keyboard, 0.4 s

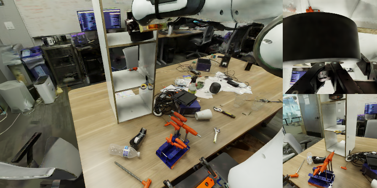R -46 160 794, -37 71 60, -85 0 -53, 32. Camera 832, 0 59 81, 100 0 0

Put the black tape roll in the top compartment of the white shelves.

> a16 f7 w36 i2 j1 x32
